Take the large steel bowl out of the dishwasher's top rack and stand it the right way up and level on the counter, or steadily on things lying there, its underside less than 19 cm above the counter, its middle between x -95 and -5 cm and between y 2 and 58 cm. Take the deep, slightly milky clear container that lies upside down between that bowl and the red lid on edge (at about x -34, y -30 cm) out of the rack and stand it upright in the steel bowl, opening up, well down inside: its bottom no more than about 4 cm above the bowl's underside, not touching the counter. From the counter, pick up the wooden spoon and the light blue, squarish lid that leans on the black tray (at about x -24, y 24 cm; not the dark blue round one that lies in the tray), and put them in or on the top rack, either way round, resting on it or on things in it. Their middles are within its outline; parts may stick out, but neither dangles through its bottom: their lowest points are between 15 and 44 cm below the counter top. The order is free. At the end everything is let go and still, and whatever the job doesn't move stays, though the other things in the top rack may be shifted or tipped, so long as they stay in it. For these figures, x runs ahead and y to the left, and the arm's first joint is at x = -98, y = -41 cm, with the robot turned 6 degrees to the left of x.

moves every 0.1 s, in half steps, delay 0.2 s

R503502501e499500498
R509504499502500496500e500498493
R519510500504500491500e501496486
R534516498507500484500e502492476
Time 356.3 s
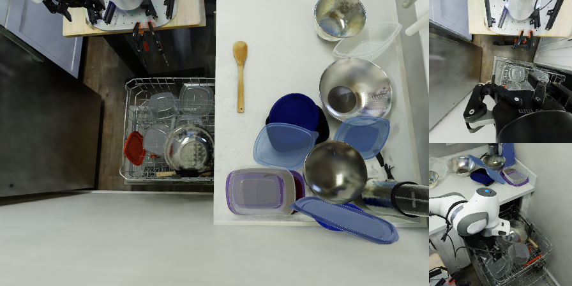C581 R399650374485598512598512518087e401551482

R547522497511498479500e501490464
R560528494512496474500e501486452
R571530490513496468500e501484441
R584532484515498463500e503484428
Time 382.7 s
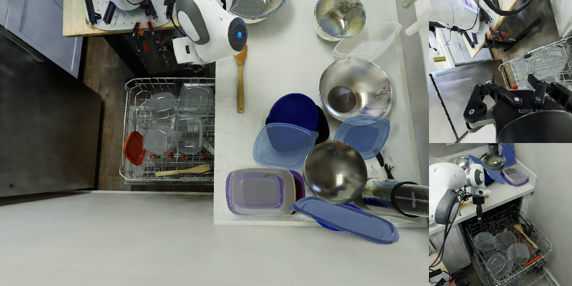C581 R465675354442576529570565470087e431568410

R448526431497464502500
R445532426498460504500
R443540422498458504500
R444546419498454504500
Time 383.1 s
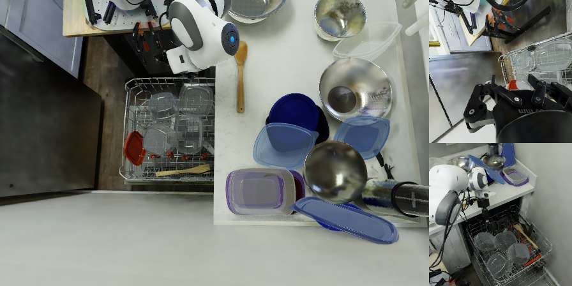C581 R457679346438576520573565479087e430568409

R451542427499458503500
R453548430500456504500
R455550429499454505500
R465544439499458505500
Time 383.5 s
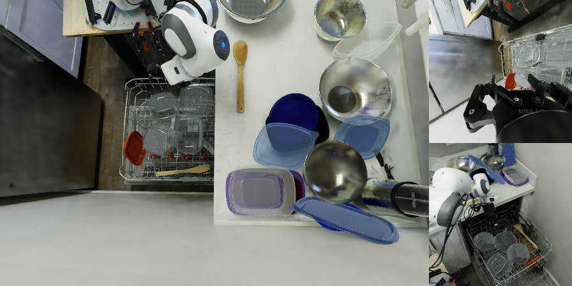C581 R449686336435575507575566491087e429569407

R466550441499456505500
R470556439499452505500
R475544447500458504500e507510493
R477554451500456504500e508512490
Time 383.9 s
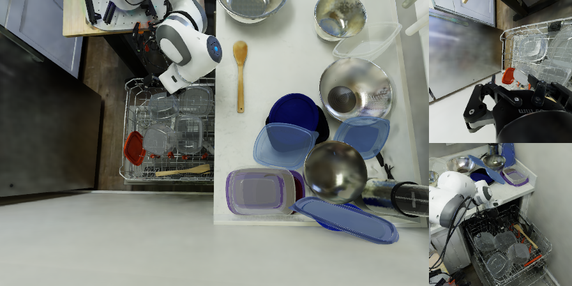C581 R444694328433574495574567504087e428570405

R479560447499452505500
R488544458499458505500
R493556462500456507500
R498564462498452508500
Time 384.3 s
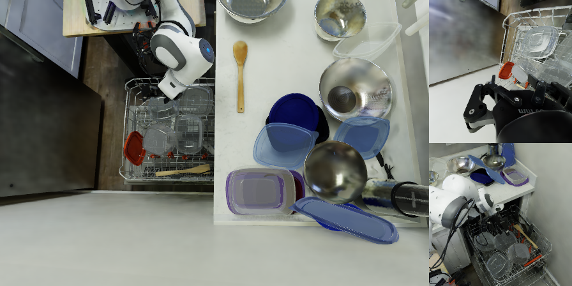C581 R439703323435573482572568516087e428572403

R500578462498444508500
R503590466498442508500
R503568475497458507500
R507568477496460505500
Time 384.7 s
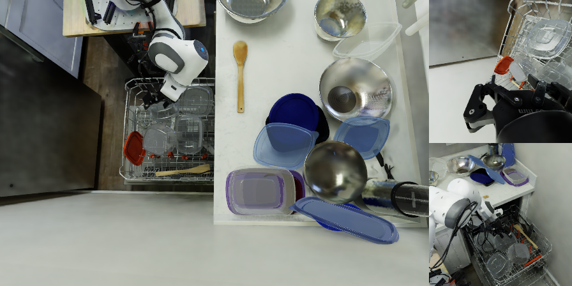C581 R437713319438572468565569531087e429576400

R513570476493456504500
R516552476495462503500
R516564483495460503500
R517572482495456503500e540548485
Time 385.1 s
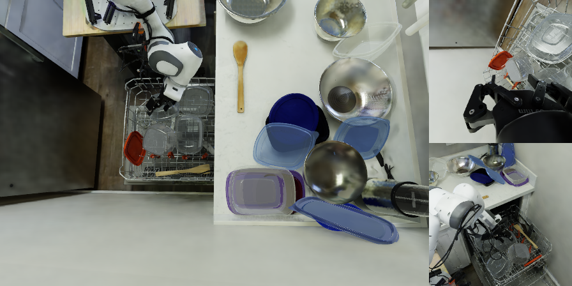C581 R437725317444571457556571543087e430581396

R516558483495464503500e538540489
R516566488496462505500
R520564488494462506500
R525564483493462504500
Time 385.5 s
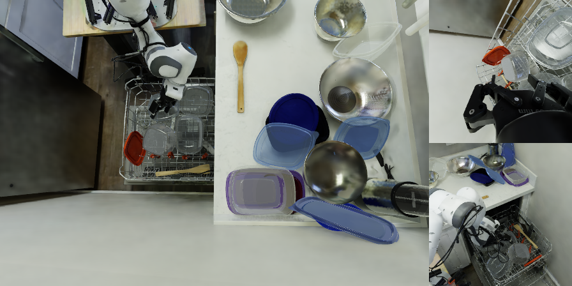C581 R437735317451570448548571551087e433586394

R522546482494472501500
R522542479496474500500
R526534477496476500500
R526532477496476500500
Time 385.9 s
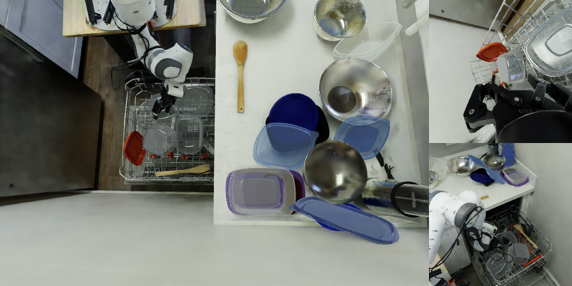C581 R437743319457568441539573556087e436591392

R524530478496478500500
R522528479496480500500
R522526479496482500500
R522524479497482499500
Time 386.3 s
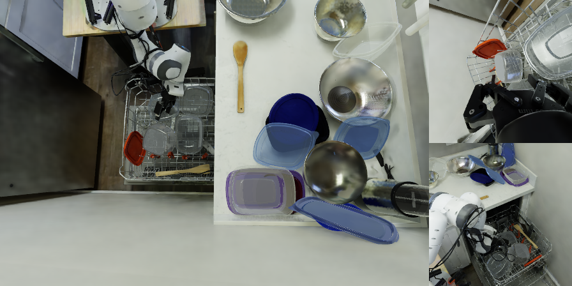C581 R438747319462568437534573559087e437594391

R524524478497482499500
R522522479497482499500
R522516479497486499500
R520510479497488499500
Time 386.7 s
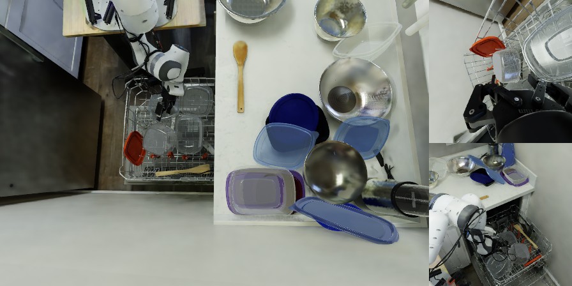C581 R438750319464568436531574560087e438597390

R521506478497490499500
R521504478497490499500
R520502479497490499500
R521504480497490499500
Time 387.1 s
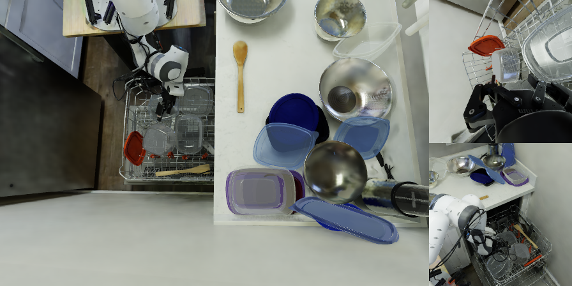C581 R438752319465568435530574561087e438598389

R517504482497492499500
R512504488
R506504494
hold
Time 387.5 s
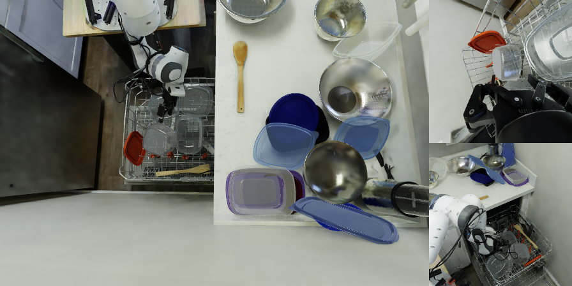C581 R440752317468567433528574561087e439598390

hold
hold
hold
hold
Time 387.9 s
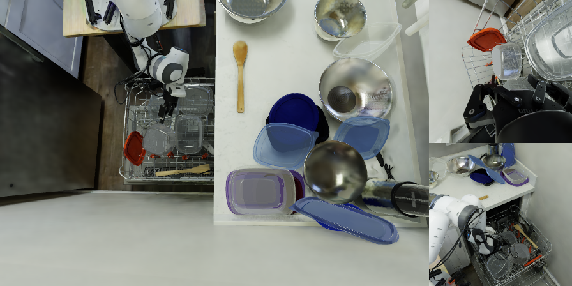C581 R441752316469567433528574561087e440600389

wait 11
R496526493
R493552488
R492558486
R488566472
R486562462
R490550464
R492544463
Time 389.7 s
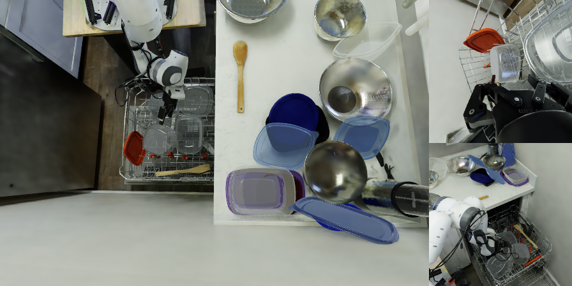C581 R439757315468567433528574561087e439604388

R491542466
R494536471
R495534473
R495532477
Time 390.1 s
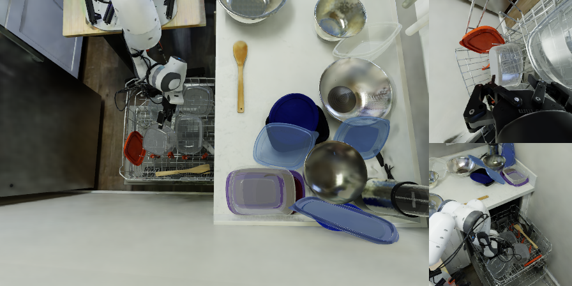C581 R437761311468567433529574560087e438609385

R495532477
R496528482
R495528480
R495526480
